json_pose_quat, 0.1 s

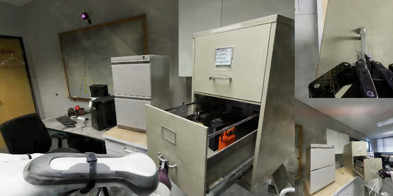R 301 -313 220, 95 29 -13, 14 -2 99, 11. Camera -173 -553 627, 81 54 -23, 54 -84 -5
{"arm": {"position": [0.301, -0.313, 0.220], "rotation": [0.376, 0.464, 0.591, 0.542], "gripper": 0.011}}

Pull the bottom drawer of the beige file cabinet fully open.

{"arm": {"position": [0.246, -0.290, 0.222], "rotation": [0.382, 0.469, 0.572, 0.554], "gripper": 0.000}}
